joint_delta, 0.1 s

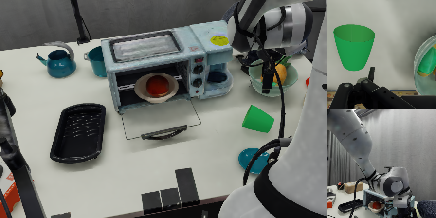R joints -16 22 -3 -120 -9 149 102, 571 -216 123, 7 -13 -99, 91 -39 12, 88. Camera -109 197 722, 72 -9 -69, -15 -99 -4

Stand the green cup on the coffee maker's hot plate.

R646459378406462539627500
